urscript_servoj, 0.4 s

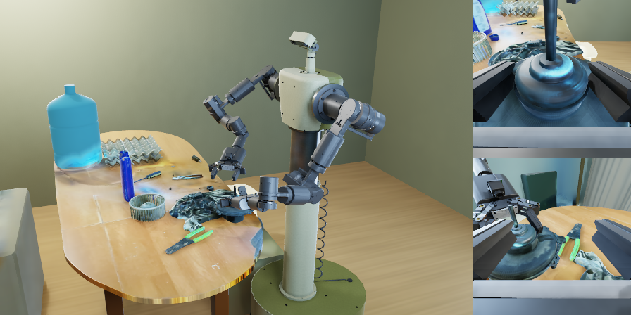R joints -36 84 4 -97 -6 38 66, 440 126 186, 56 79 -25, 81 -58 -3, 78. L joints -116 -96 67 -87 -61 118 79, 421 210 128, 0 -93 -36, -100 0 0, 73. Camera 944 1678 871, -32 -88 -34, -94 34 0
servoj([-0.6237, 1.4576, 0.0672, -1.6998, -0.1102, 0.6563, 1.1525]) # right
rq_move(0) # right
servoj([-2.0270, -1.6675, 1.1654, -1.5159, -1.0571, 2.0656, 1.3760]) # left
rq_move(16) # left

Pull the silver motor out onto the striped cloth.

servoj([-0.6293, 1.5037, -0.0028, -1.6821, -0.2055, 0.5778, 1.1909]) # right
rq_move(150) # left
